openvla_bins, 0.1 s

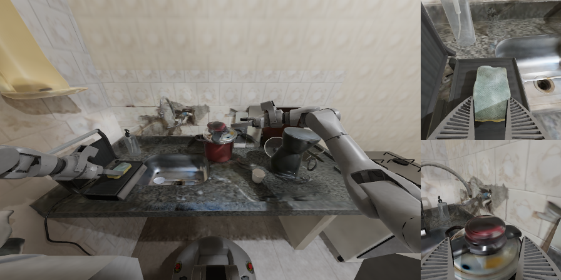R 165 -107 717, -78 -1 63, 59 -39 71, 119. L -510 177 631, 8 36 93, 99 5 -11, 57. Base. Camera 548, 0 -87 -50

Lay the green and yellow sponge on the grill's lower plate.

128 128 128 128 128 128 254 130 131 129 129 129 128 178 128 128 128
